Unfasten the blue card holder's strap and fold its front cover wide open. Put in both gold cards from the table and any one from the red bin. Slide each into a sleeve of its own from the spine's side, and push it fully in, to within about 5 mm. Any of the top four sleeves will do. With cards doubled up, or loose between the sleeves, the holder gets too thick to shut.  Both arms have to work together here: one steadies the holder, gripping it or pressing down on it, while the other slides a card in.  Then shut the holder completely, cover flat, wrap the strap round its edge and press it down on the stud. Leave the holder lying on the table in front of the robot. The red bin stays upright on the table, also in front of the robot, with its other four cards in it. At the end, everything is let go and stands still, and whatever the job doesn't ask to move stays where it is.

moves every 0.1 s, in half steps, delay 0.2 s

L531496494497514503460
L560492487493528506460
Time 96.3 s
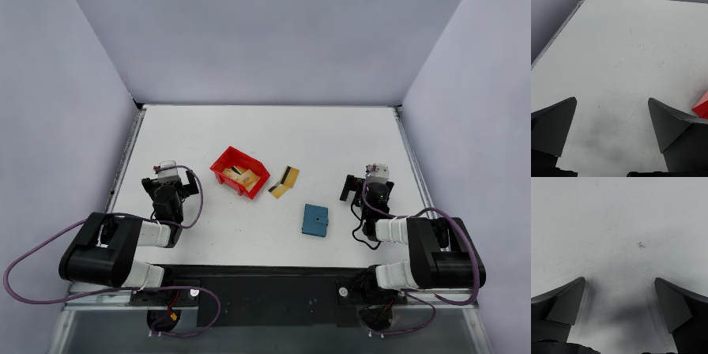C559 R585710362516546587598501481095 L422695368474519595597503526094

L563490486493530506460
L575486482492536508483
L579494479489538511488
L570502480486534512500
L576498480488538512500
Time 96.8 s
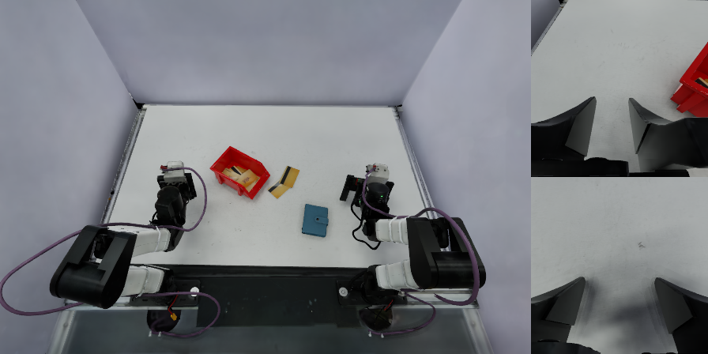C559 R585710362516546587598501481095 L432693365489521597599505510040

L580496482488540512500
L571492487491536511500
L578482490493538510500
L584472492493540510500
L574472495497536507500
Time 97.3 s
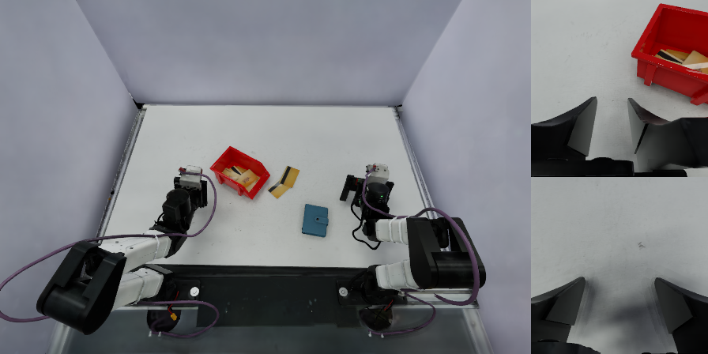C559 R585710362516546587598501481095 L446695360509530595599510488040

L582470492497538507500
L584474488494540508500
L576474489494536508500
L583468490497540507500
L584468486495542507500
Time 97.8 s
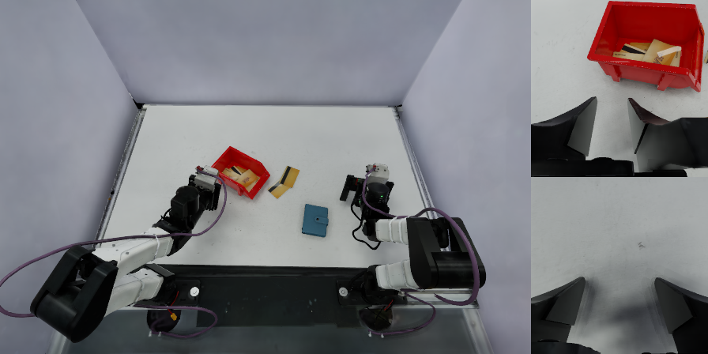C559 R585710362516546587598501481095 L460694357528536589593513465040

L575472488497536507500
L584472488495540507500
L587476485494542508500
L575482487494536508500
L581478483494540508500
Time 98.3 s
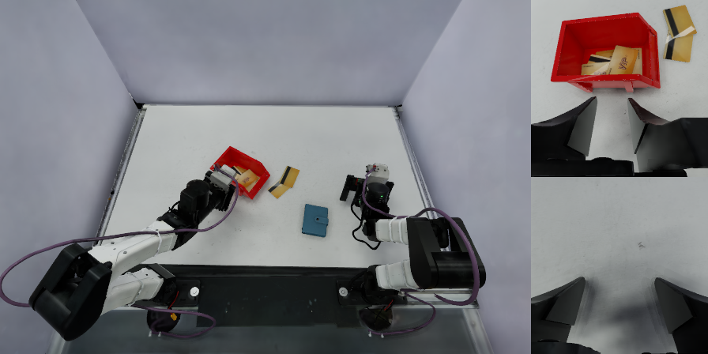C559 R585710362516546587598501481095 L473691354545542579583514446040

L587478481494542508500
L576480485495538507500
L583478483495542507500
L585478480493544506500
L575478482495538507500
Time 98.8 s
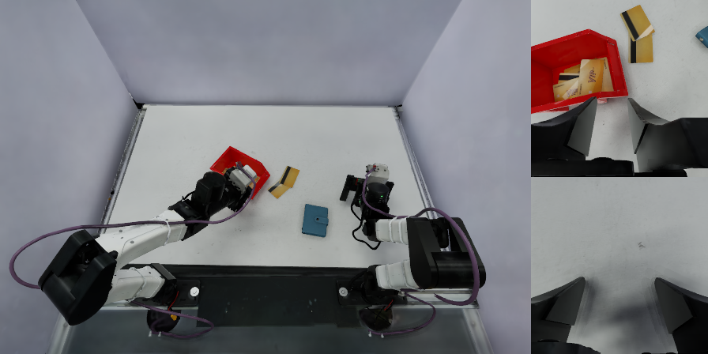C559 R585710362516546587598501481095 L487689351558548565569514429040

L584476477493542506500
L585480473493544506500
L577482478493540506500
L582488476493542506500
L584494473493546506500
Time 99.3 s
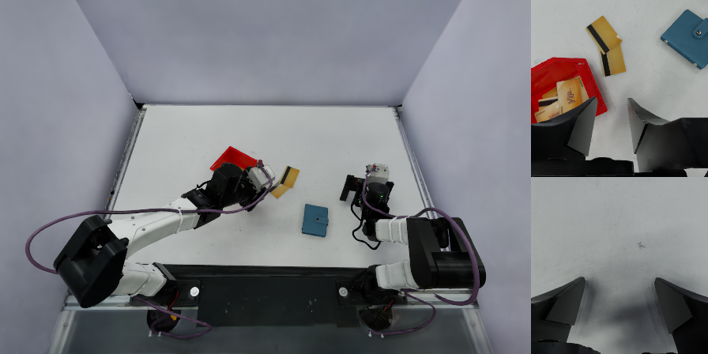C559 R585710362516546587598501481095 L501688347569554548550512414040

L573494477494540504500
L579500473494542504500
L582504470493544506500
L576500474494540504500
L582502472494544504500
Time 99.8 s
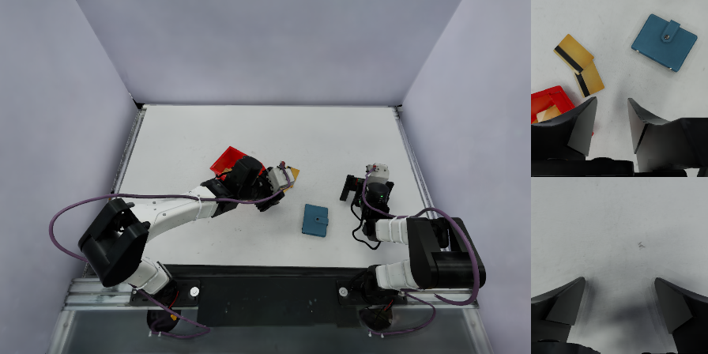C559 R585710362516546587598501481095 L514690344574560529531508405040

L581506467492546503500
L573500472493542501500
L579506468492544503500
L577508463489548504500
L570502469492542503500
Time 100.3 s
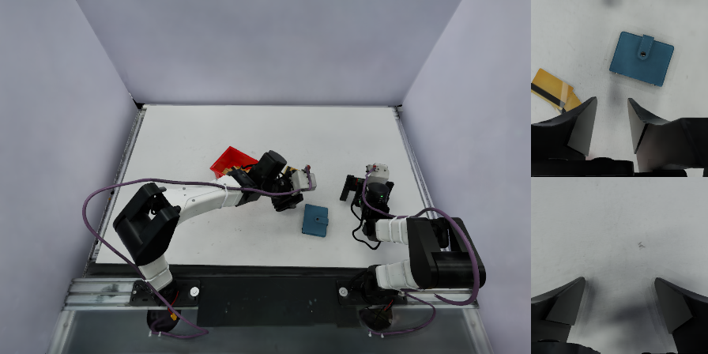C559 R585710362516546587598501481095 L527694341576564510509504401040

L565510465492540503500
L551516463491534505500
L551512467490532502500
L540508473493526501500
L530508476494520499500
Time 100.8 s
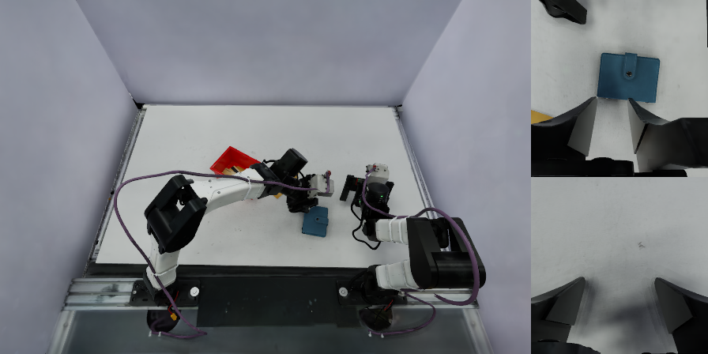C559 R585710362516546587598501481095 L539697338574567493490500400040

L522508479496514498500
L523506482498512495500
L525506482498510495500
L528504486499510493500
L529504488499508493500
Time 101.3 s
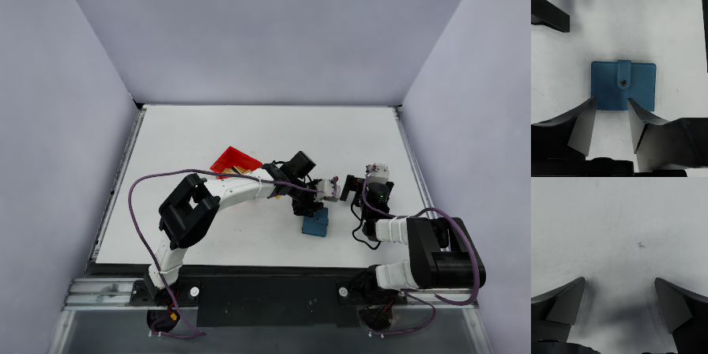C559 R585710362516546587598501481095 L542702335571569487485497401040

L530502491499508491500
L531496494502506490500
L528488495502506490500
L526486496502506490500
L523486497499506491500
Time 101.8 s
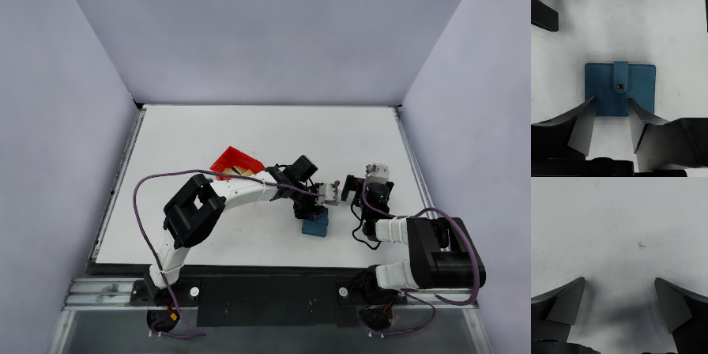C559 R585710362516546587598501481095 L543705334571569486484497401040

L520488498499506491500
L521486496499506491500
L520484498499506491500
L520482498501504492500
L516486498501504494500
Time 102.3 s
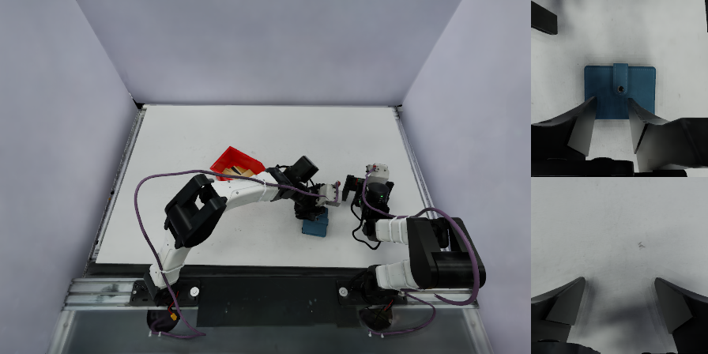C559 R585710362516546587598501481095 L544705334571569486483496401040

L509492495
L502498496
hold
hold
L497504501
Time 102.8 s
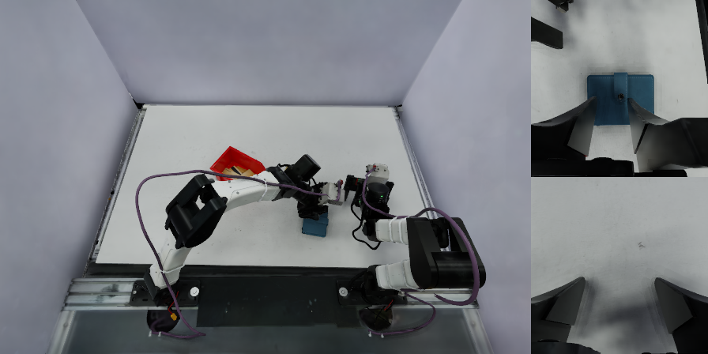C559 R585710362516546587598501481095 L546703334573566484482497402040

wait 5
L502506494
L506512485
L508518482500498500500
L509524480
L502532486
L494538493498494504500
L492540499498492504500
L491540501499492506500
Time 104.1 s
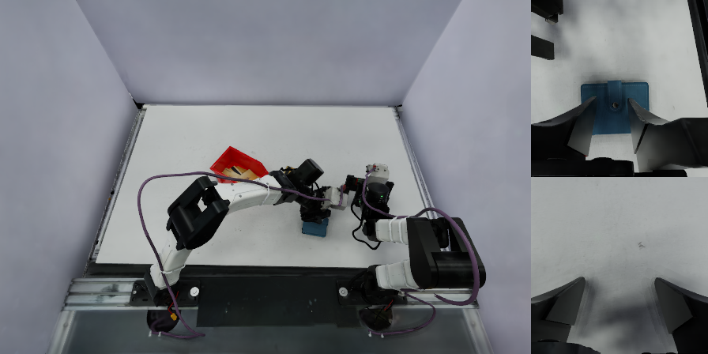C559 R585710362516546587598501481095 L549704331574565483479498402040

L491532501499494506500
L491532501500494504500
L492530499500494504500
L492530499500494504500
L492526499498494504500
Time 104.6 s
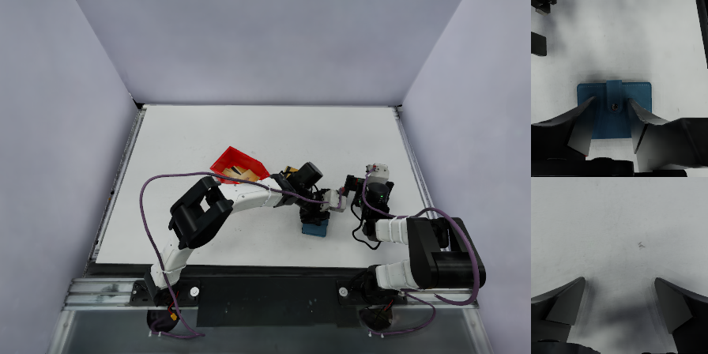C559 R585710362516546587598501481095 L549708331574565484480498402040

L490524498498494506500
L488524497498494506500
L486526496497496507500
L486526496497496507500
L486524496499496508500
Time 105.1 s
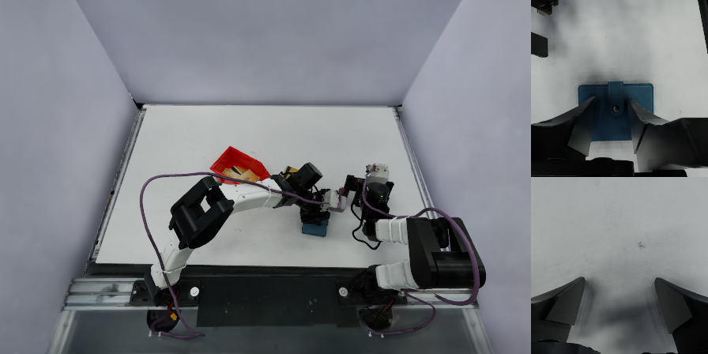C559 R585710362516546587598501481095 L549708331575564484480499402040

L486524496499496508500
L486524496499496508500
L486524496499496508473
L486524496499496508473
L486524496499496508481
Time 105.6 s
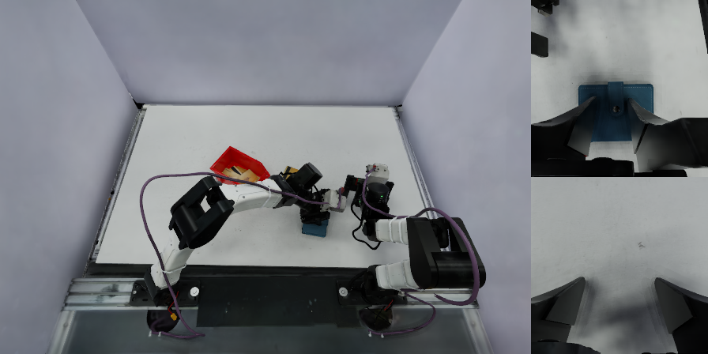C559 R585710362516546587598501481095 L549708331575564485481499402032

L482524501501496509494
L482524501501496509494
L482522501499496508494
L484522502499496508504
L483522499499496508500
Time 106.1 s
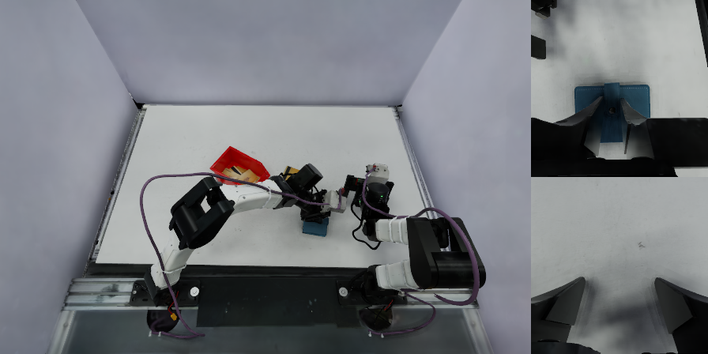C559 R585710362516546587598501481095 L550708331576563484481498402020

L484522502501496509500
L482522501501496509500
L482522501501496509500
L482522501499496508500
R500478500491494511460 L483498499499496508500
R498456499482488523460 L483474499498496510500
R497430503474484535460 L478452499500496511500
R491412507472480540460 L473430497500496511500
R479432493463476545460 L466410492499498508500
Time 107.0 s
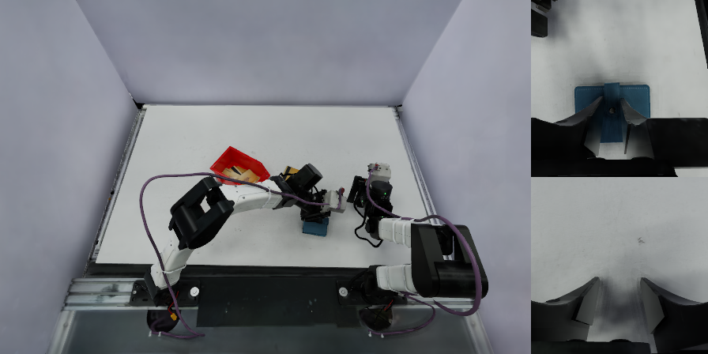C559 R587704362512551585598506483052 L549708331575564484481498402020

R470458474454474548463 L463390489
R468482469460478537483 L476394494
R469498471471484527494 L493402501507500490500
R472512475480488517500 L504418506507500488500
R481508483489494511500 L506432507507500490500
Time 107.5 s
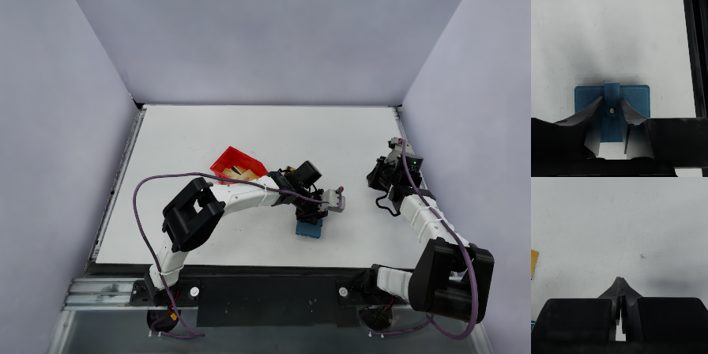C559 R587692363493564577597523490000 L544702328570569483483493402020

R489496495495496507500 L506438507507500490500
R492488503 L506436507507500490500
R495486507 L508438508507500490500
R499486508 L509448508507502490500
R499492506 L506470507503502493500
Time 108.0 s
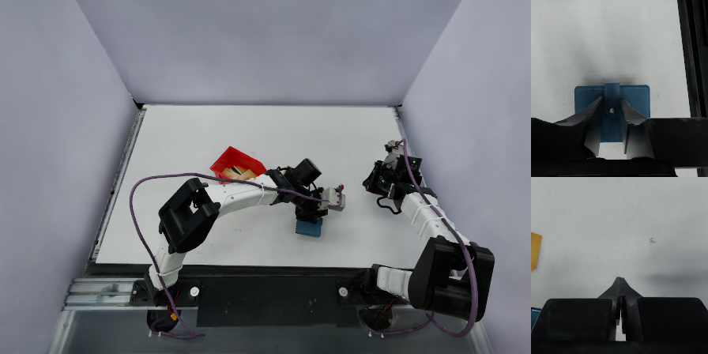C559 R584694361488568572596527491000 L544697328571568484483495402020

hold
L496516498
L496518498
L496516498
L496516498
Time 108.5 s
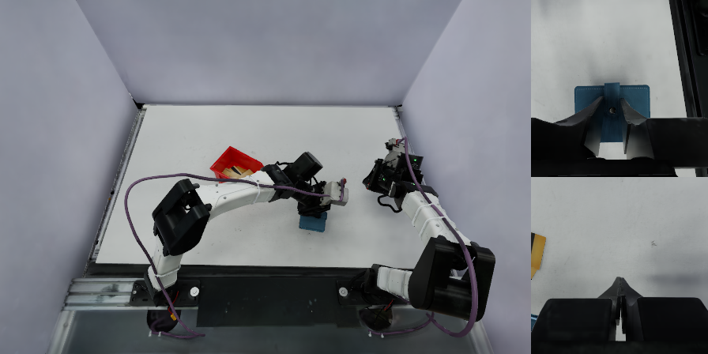C559 R584693361487568573596527492000 L545691329574566486482499402020

L496516498
L496516498
L496516498
L497516497
L497516497
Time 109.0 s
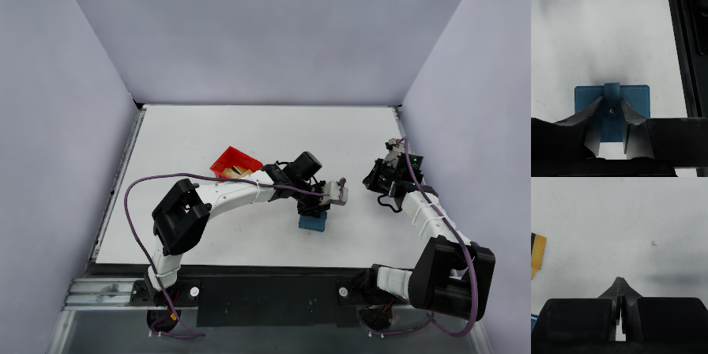C559 R584693361487567573596528491000 L545691329574566485482498402020

L499516497
L498512499
L500506500
hold
hold
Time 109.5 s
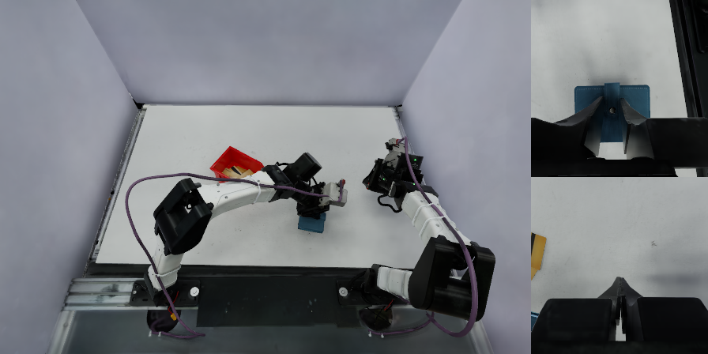C559 R584693361487567573596528491000 L544694329573567484482497402020

hold
R501502494496498505500 L503496508502482501500
R497506488491494511500 L507496514503466499500
R492510479486490518500 L508496521503452499500
R488514473482488523500 L515482526506442496500
R482516466481486524500 L524462530510440491500
R478514465481484524500 L530446532512438488500
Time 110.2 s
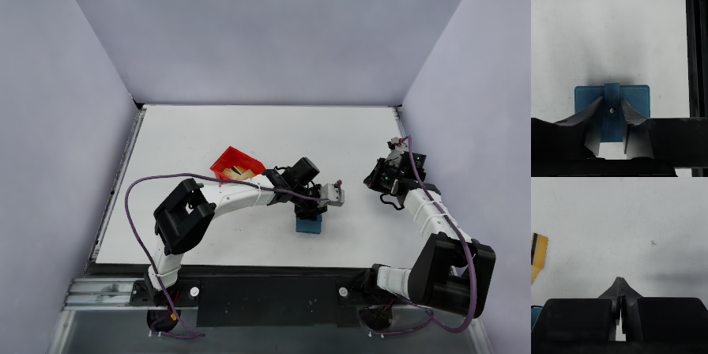C559 R585693361483569570594533490000 L542700331571570494497494400020

R475514463480482526500 L529440534513436486500
R475512463480480526500 L525440537513432486500
R475512463480480526500 L521442537513432486500
R473512460480480526500 L520444535512432488500
R473512460480480526500 L519446537512432488500
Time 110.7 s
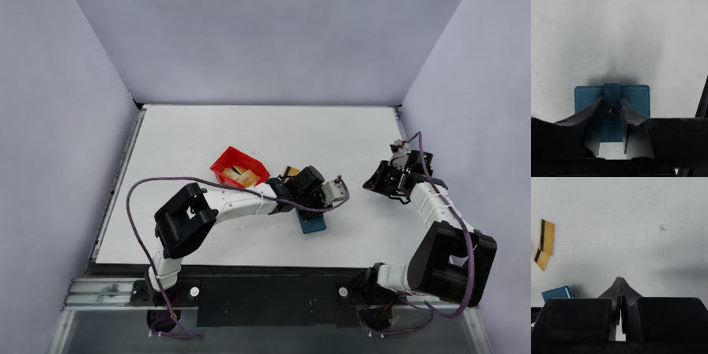C559 R584695357470573561589544491000 L545700335568571519529497404020

R472510458480480526500 L519446537514432487500
R472510458479482528500 L522444540514430487500
R472508458481482529500 L524444541514430487500
R472508458481482529500 L524452541512430488500
R472506458480482531500 L514468539510430491500
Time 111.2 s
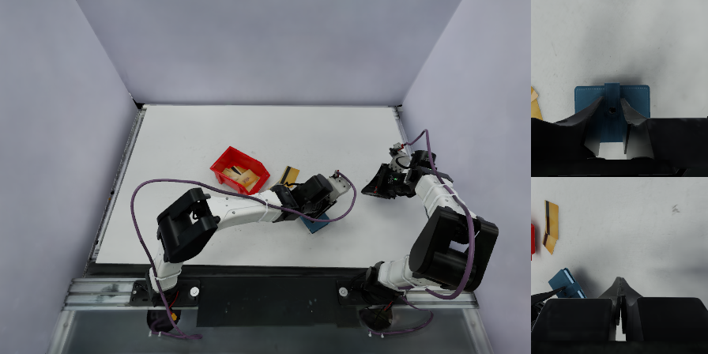C559 R582697353457575550584554491000 L547697339558569543559500420020

R471504457480482531500 L505480535508430497500
R471502457480482531500 L502482531508430497500
R469502456482482532500 L500478530510430498500
R469500456481482533500 L496476529510428498500
R471498455481484533500 L493478525510428498500
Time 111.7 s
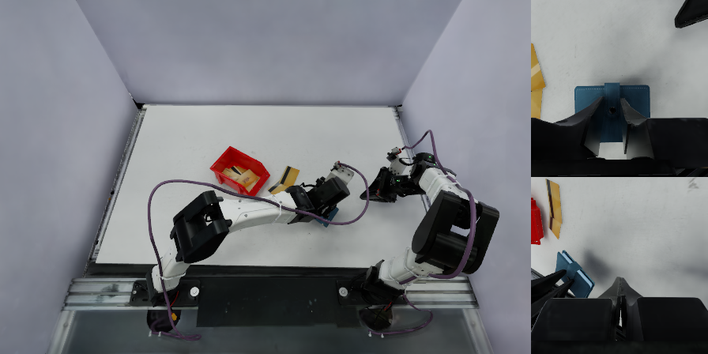C559 R581700349444574538577563490000 L550696344541567562583500444020

R471496455481484533500 L490484524511428500500
R469494456481486533500 L483500519510442502500
R466494457481486533500 L479512513511454505500
R462494462481486533500 L473528506511468505500
R460494466482488532500 L482532507512478503500
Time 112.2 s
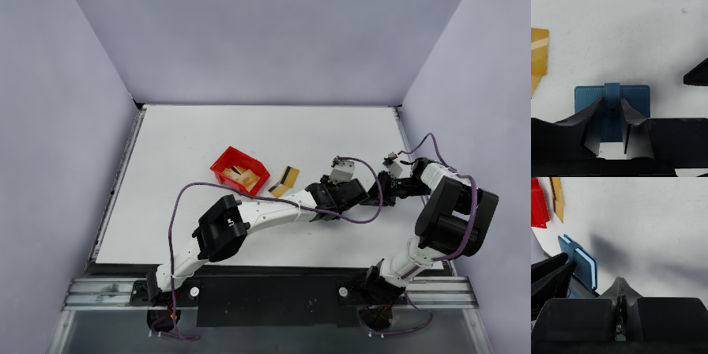C559 R579702345433569526569571488000 L552698348520567571596499474020

R458494471489492526500 L491526505513486499500
R454492476493496521500 L494528504513488499500
R459490478495496517500 L499516506513490499500
R452494480496496515500 L503508508516490498500
R452496480494498515500 L503504508516490498500
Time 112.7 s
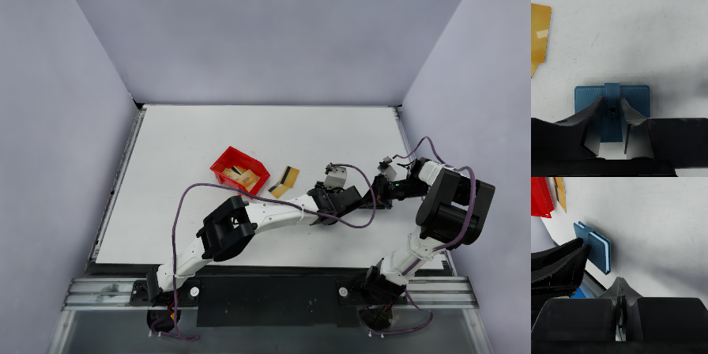C559 R576704343427565520564576487000 L549707348514569571598502479020

R450498481494500515500 L501508507514492497500
R459494480494500513500 L500506504513492499500
R461492483494502513500 L498508504513492501500
R463492484497502512500 L495510502510492502500
R460492483497500512500 L495516502510492502500
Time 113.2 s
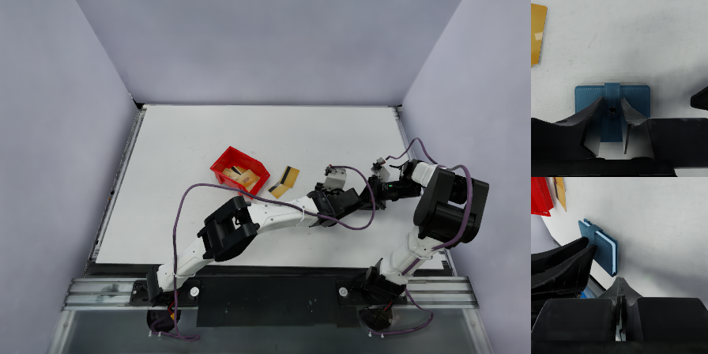C559 R573706343426565519564576487000 L550708349515567573598500480020

R456492481497500512500 L495518502510492502500
R461486483497500512500 L494518499509492504500
R468484482497500512500 L493518501509494504500
R473482482497500512500 L493518501507494505500
R476482479497500512500 L494518499507494505500
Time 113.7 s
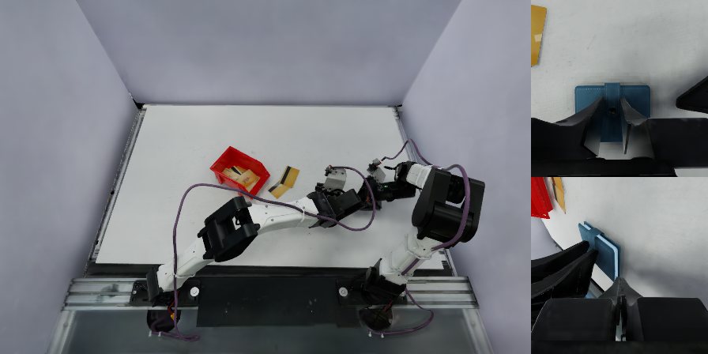C559 R570707344426565519563576487000 L551708349516565574598499480020

R475482478497500512500 L492518499507494505500
R475482476497500512500 L492518499507494505500
R478484480495498511500 L491518501507494505500
R484488487497498507500 L491516501505494504500
R491494490496500505500 L491516501503496503500
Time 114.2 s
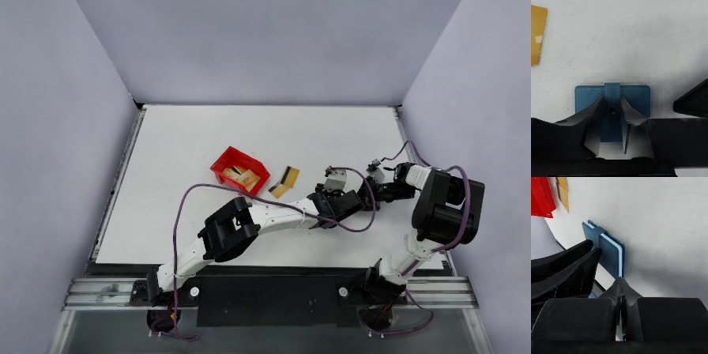C559 R568706343425563520561578487000 L551708349515564576598500481020

R497498492 L491516501
R500500496 L491518501
L492516499
L494516498
L494518498
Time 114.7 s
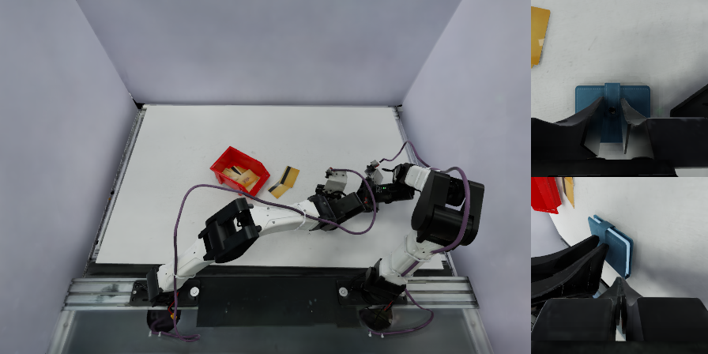C559 R566705341423561518559579486000 L551708349514562577598500482019

L493516497
R485504500 L492516499
R467506501500502500500 L494518498
R454508502501504498500 L494516498
R450506509503506499500 L494518498
R467504516505506498500 L494518498
R478508521507508499500 L493516497
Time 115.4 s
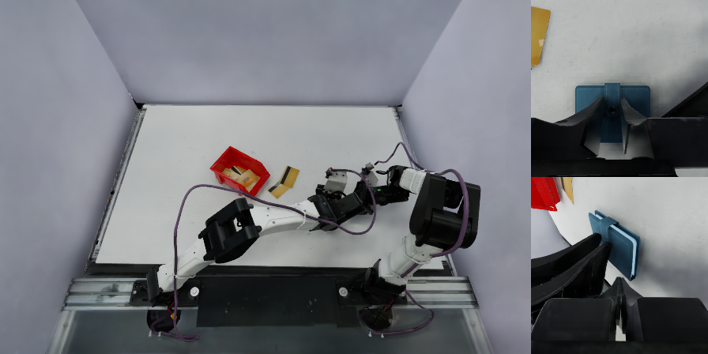C559 R560706338423561516559579483000 L551708349514562577598500482019

R484514522506506501500 L494518498
R488520517506504501500 L494518498
R493522517506502501500 L494518498
R496524515506502501500 L494518498
R496528514 L494516498
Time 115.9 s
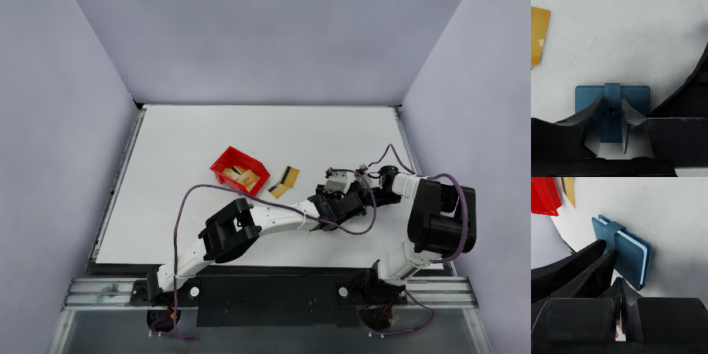C559 R556707340423561519559579482000 L551708349514562577598500482019

R497526512 L493518497
R496528509 L495518496
R497530507 L494518498
R496528505 L494518498
R498522506 L494516498
